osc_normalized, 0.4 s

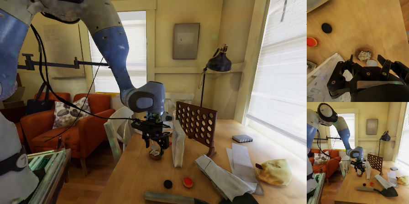R 510 36 33, -1 -1 -100, -49 87 -1, 88. Camera 305 -422 404, 38 90 -22, 92 -39 1

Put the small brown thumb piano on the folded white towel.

[-0.007, -0.002, -0.057, 0.000, 0.000, 0.000, -1.00]
